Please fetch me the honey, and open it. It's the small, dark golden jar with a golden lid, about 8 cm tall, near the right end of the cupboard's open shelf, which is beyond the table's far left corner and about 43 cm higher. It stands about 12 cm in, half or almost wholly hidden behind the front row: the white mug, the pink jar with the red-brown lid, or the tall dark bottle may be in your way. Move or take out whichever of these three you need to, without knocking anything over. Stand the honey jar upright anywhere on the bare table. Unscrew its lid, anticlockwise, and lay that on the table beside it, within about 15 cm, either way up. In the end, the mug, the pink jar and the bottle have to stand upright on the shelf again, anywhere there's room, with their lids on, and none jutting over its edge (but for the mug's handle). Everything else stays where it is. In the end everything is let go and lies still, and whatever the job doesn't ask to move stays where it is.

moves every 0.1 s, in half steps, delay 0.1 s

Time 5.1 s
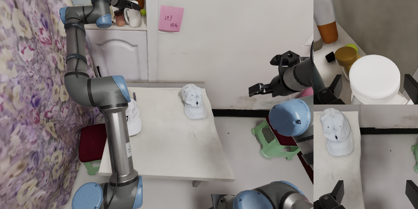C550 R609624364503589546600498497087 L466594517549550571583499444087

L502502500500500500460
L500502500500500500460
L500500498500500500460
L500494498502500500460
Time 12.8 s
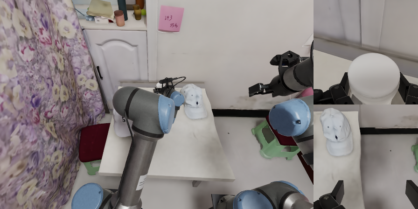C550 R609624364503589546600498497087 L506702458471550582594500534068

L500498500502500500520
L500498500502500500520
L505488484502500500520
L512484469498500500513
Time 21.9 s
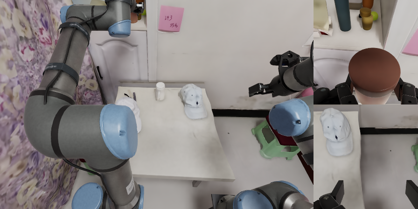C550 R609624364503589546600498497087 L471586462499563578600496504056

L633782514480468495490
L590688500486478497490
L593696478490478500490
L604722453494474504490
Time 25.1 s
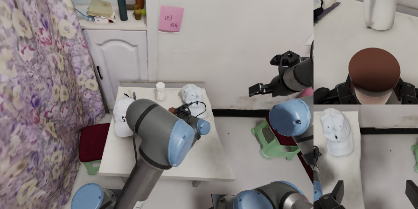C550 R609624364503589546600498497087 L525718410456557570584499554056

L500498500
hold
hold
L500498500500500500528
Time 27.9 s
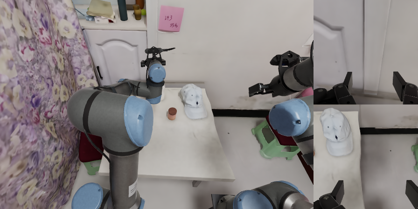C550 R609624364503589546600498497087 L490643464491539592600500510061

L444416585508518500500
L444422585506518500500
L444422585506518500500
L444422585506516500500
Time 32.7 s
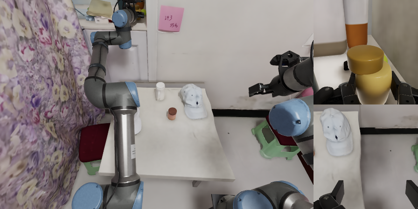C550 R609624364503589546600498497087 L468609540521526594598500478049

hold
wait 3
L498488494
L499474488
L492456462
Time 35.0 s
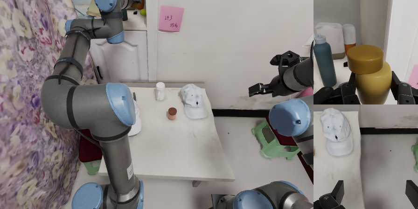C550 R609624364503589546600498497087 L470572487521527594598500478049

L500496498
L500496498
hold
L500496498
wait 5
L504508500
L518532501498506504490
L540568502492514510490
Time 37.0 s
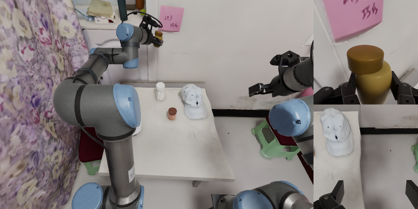C550 R609624364503589546600498497087 L507629475553551568574511434049

L648728347484570509490
L643718325486570505490
L634702304488570497490
L622686286488566491490
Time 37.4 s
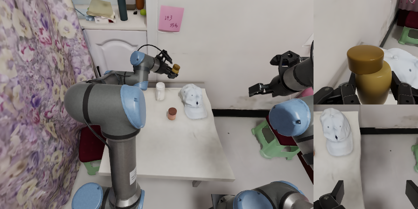C550 R609624364503589546600498497087 L533669447573560534538507408049

L609664275491564486490
L593640270491558484490
L577618271493554480490
L563596277493546476490
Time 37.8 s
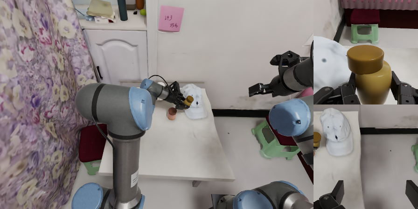C550 R609624364503589546600498497087 L552698407584554500500500400049

L548578288493540474490
L538558304493534474490
L527544323495528476490
L518532345495522478490
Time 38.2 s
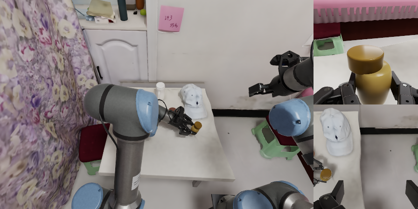C550 R609624364503589546600498497087 L561711369589539476475498403049

L510522370495516482490
L507514396497512484490
L504510422497510488490
L502508452498506492490
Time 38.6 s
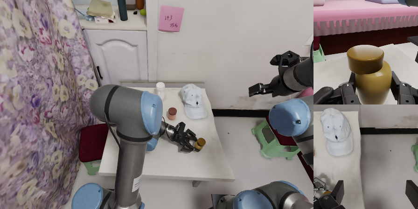C550 R609624364503589546600498497087 L563714347590528466465500406049

L499504478
L500502494
hold
hold
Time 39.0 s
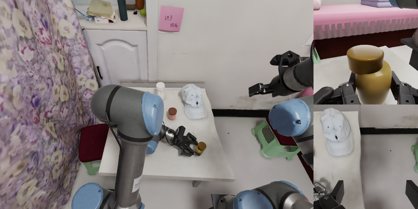C550 R609624364503589546600498497087 L563715343590526464463500407049

hold
L500504498
L500506498
L500506498
L500506498
L500504498
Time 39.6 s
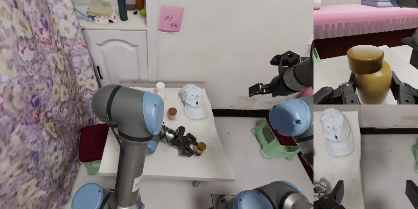C550 R609624364503589546600498497087 L563715343590526465463500407049

L500504500
L500504500
L500506500
L500506500
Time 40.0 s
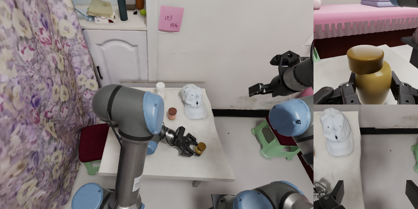C550 R609624364503589546600498497087 L563716343590526464463500407049

L500504500
L500504500
L500504500
L500506500
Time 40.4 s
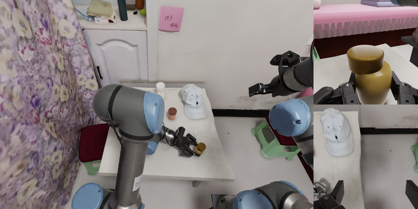C550 R609624364503589546600498497087 L563717343590526464463500407049

L500506500
L500500500
hold
L500498500
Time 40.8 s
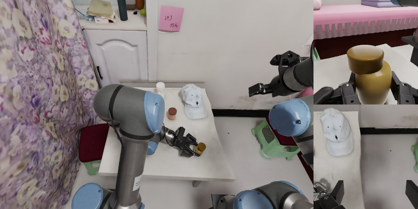C550 R609624364503589546600498497087 L563717343590525465463500407049

hold
L500496500
L500496500
L500496500
hold
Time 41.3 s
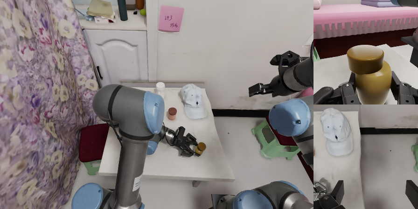C550 R609624364503589546600498497087 L563716343590525464463500407049

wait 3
R484522507496500502500
R439582519486498507500
R377664524471496513500
R330736506459496512500
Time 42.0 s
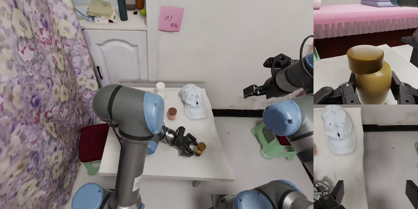C550 R602632366500591541600501497087 L563716343590526464463500407049

R380666494472498507500
R382680464468500502500
R383698432464502500500
R397678435468500498500
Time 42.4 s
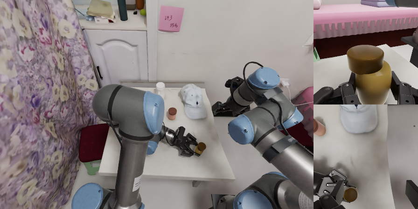C550 R578667364496598521600505498087 L563716343590526464463500407049

R428648424472502495500
R450624423476502493500
R452628418476502493500
R482554461490500498500
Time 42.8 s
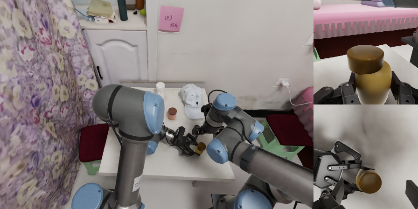C550 R564697349499600502600501496087 L563716343590526464463500407049

R496514490
hold
hold
hold
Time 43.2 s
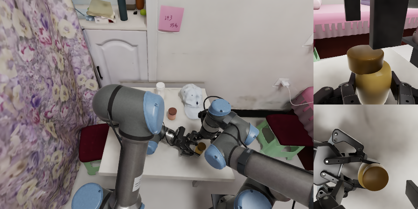C550 R562701346500600500600500496087 L563716343590526464463500407049

R500508498500500500476
R502518498500500500476
R502528496500500500478
R502530496500500500493
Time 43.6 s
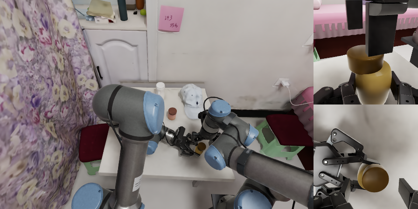C550 R563703346500600500600500496067 L563716343590526464463500407049

R502528496
R502528496
R502518498500500500460
R502508498500500500460
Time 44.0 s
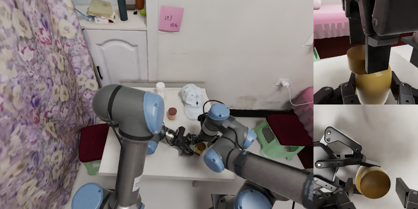C550 R563708345500600500600500496062 L563716343590526464463500407049

R500500500500500500460
R500500500500500500460
R498500500500500500460
R498500500500500500460
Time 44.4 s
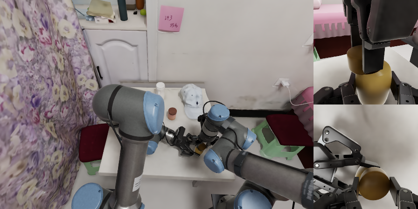C550 R563708345500600500600500496046 L563716343590526464463500407049

R500500500500500500460
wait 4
R502498500500454498490
R502496500500410498490
R502496500500378498490
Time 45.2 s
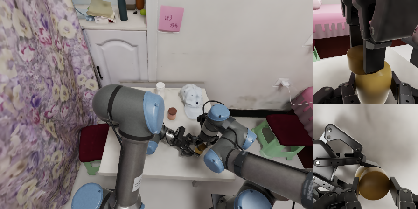C550 R563708345500600500599500511046 L563716343590525464463500407049

R500498500500380500490
R498500500498380500490
R498500500498380500490
R498498500500380500490
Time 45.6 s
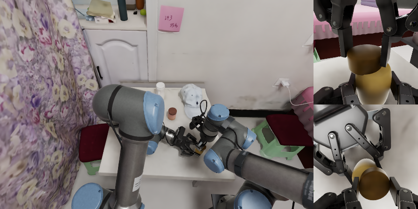C550 R563708345500600500564500577046 L563716343590525464463500407049

R500498500500380500490
R500492500500408500490
R500490500500436500490
R500482500500462500490
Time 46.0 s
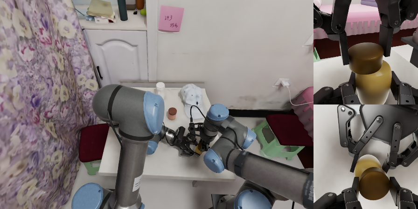C550 R563707345500600499502501600046 L563716343590525464463500407049

R500478500500468500490
R498468500500480500490
R498464500502488500490
R500460500
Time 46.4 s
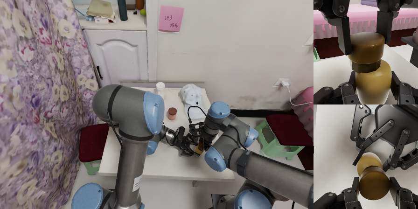C550 R563703345500600499484501599046 L563716343590525464463500407049

R500458502
R516458501
R530458499
R552456497
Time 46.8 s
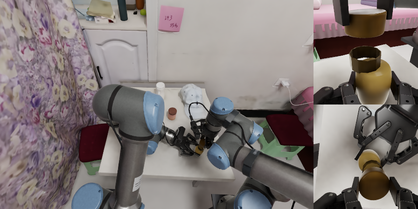C550 R565695345501600500483500598046 L563716343590526464463500407049

R560454497
R544470498
R518488501
hold
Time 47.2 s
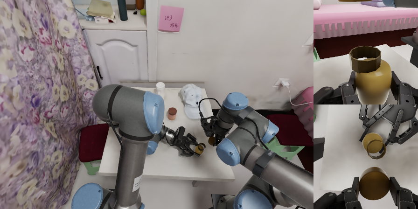C550 R573689344500600500483500599046 L563716343590526464463500407049

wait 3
R502510502
R508536508
R519574513
R531606512
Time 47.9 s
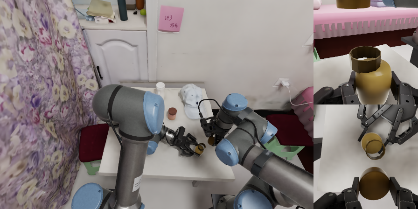C550 R574694346500600501483499598046 L563716343590526464463500407049

R544620504
R552620495
R555608487
R547586482
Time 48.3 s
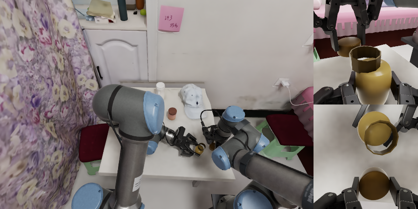C550 R581713346500600501483500598046 L563716343590526464463500407049

R533556484
R516524491
R506506496
hold
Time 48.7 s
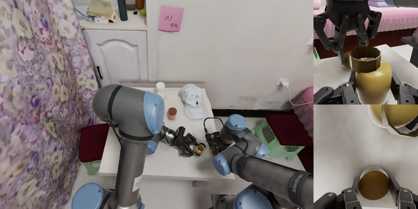C550 R587723344500600500483500598046 L563716343590526464463500407049

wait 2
R500502500 L500502500
R500504500 L500504500
R500504500500502500520 L500504500500500498525
R500504498500502500520 L500502500500500498525
R500502498500500500520 L500500500500500498525
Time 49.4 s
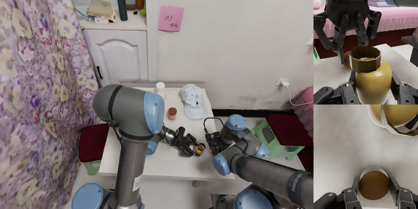C550 R587723344500600500484500599052 L563717343590525464463500407055

R500502498500500500513 L500500500500500500518
L500500500500500500505
hold
hold
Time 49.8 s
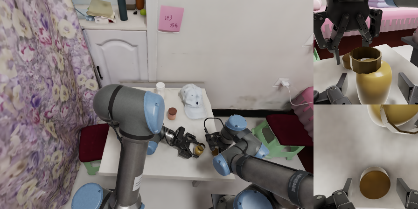C550 R587723344500600501484500599065 L563717343590525464463500407074

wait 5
R500482500 L488490503
R500464500 L476482509
R504428504 L461446518500492500500
R510408506 L457420524500484500500
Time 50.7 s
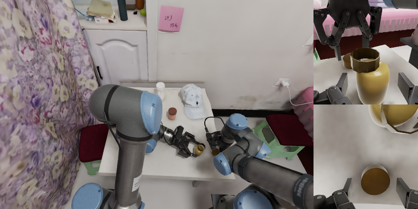C550 R587719343501600500483500599065 L561714344590525465464500407074

R523388511 L459394530500472500514
R533386512 L464388534502466500514
R549384516 L476388541500462500513
R555386519 L484392545500464500500
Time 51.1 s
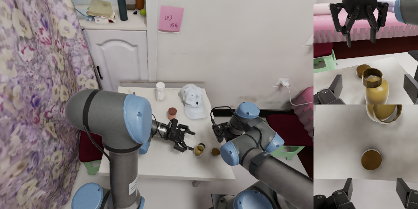C550 R591700345501600500483500599065 L554696349595525481480501402087

R565390521 L494404550498464500500
R569392521 L497412552500462500500
R571402521 L501424552498460500500
R569410521 L501430552500460500500
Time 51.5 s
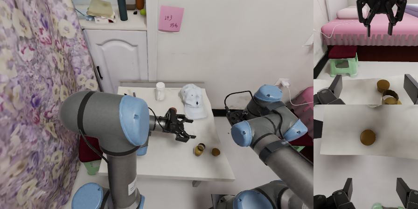C550 R603680349500600500483500599065 L552679359597525504504500400087

R555432517 L502442548500458500500
R545444514 L502448546500456500500
R524472507 L501470526498472500500
R510486504 L502484510500488500500
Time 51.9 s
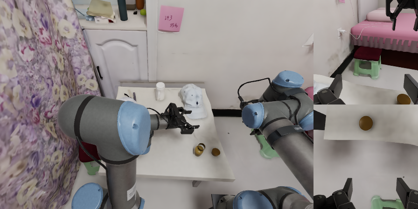C550 R613669352500600500483500599065 L552669367592525529530500404087

hold
hold
hold
hold
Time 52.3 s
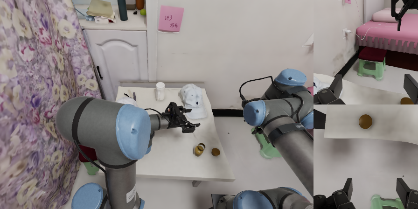C550 R613668352500600500483500599065 L552668368592525531532500405087

L502502502498500500500
L502510510492496502500
L503522524484490503500
L504536538476482505500
L506548548470476507500
L505560554463470510500
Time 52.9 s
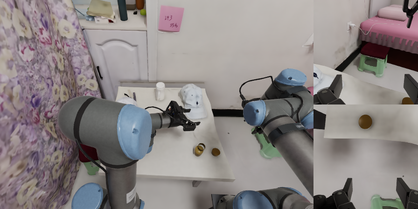C550 R613668352500600500484500599065 L553672373589531535539491408087

L505570558459464512500
L501580560457458514500
L497588560455454516500
L489592556455450518500
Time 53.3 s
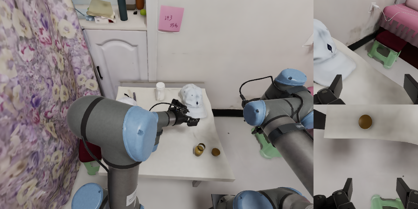C550 R613668352500600500484500599065 L553686383576548544560473425087

L486594551457444520500
L478594545463440520500
L472590537467438522500
L464582530473438525500
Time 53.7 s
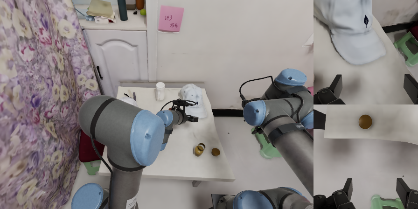C550 R613668352500600500484500599065 L550703392551568552585466460087

L461570522479438527500
L457556518487438527500
L457540512495440528500
L458524508503442528500
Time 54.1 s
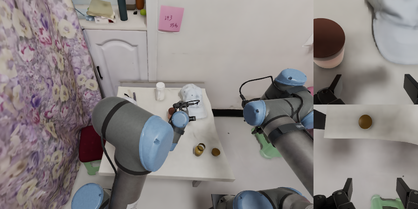C550 R613668352500600500484500599065 L543715396517581556598479500087

L462510504509446528500
L466496502515452527500
L472484501519458525500
L478474499523464521500
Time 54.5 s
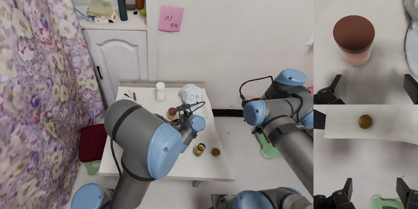C550 R613668352500600500484500599065 L536716397483577561595495532087

L486468499523470519500
L492466500523476517500
L496466500521482515500
L500470498519486511500
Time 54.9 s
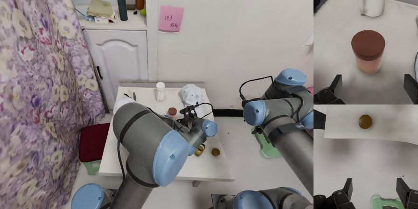C550 R613668352500600500484500599065 L533711397463565566587500549087

L502476498516490509500
L502486498510494504500
L500494500
hold
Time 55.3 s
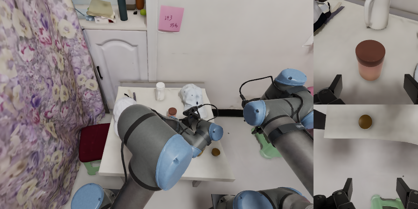C550 R613668352500600500484500599065 L533707396456557569584500554087

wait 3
L491514518
L467546558
L442574591
L440570585
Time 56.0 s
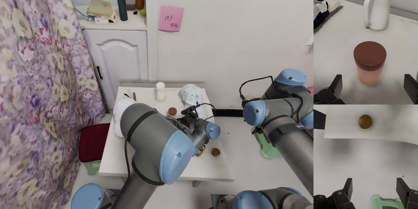C550 R613668352500600500484500599065 L530711402456557569584500554087

L466538544
L491510514
hold
hold
